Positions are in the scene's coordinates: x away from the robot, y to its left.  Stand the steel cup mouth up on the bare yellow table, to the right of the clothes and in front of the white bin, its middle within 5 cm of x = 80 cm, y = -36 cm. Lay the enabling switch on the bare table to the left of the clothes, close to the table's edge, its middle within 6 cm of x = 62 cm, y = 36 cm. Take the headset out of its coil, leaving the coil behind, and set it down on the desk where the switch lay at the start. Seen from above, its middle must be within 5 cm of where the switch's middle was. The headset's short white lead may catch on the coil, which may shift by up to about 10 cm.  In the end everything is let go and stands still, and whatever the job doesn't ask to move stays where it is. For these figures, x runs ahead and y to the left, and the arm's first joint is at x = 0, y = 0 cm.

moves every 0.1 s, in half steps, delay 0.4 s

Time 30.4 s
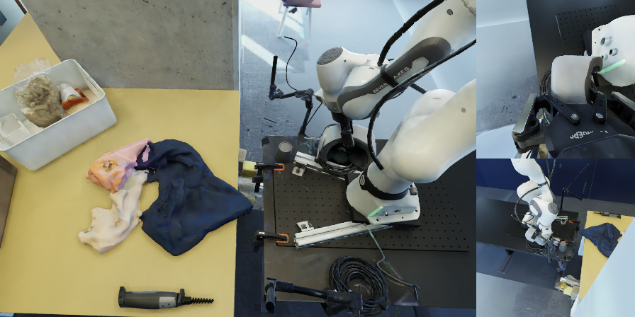C558 R596697395546588489479499402080e618545349

hold
R499490506500496498490
R497478507500490498490
R492476511501480496490
R488472512501472494490
R485472513499466494490
R487470514500464492490
R487460514498464491490
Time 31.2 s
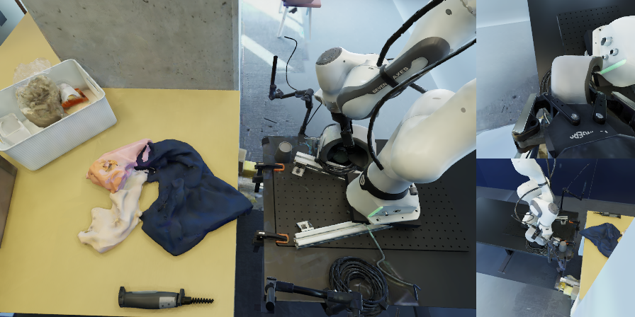C558 R595697395546588491482499402080e618545350

R487450514498464491490
R484432511499466494490
R480418510501470496490
R475408505500472500490
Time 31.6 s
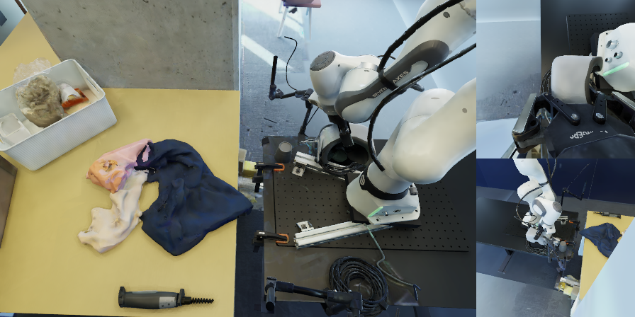C558 R593696396550587498497500400080e618545349

R469402500499476504490e625542445
R458402494497480507490e621546454
R451402490496484509490
R434410485496492509490
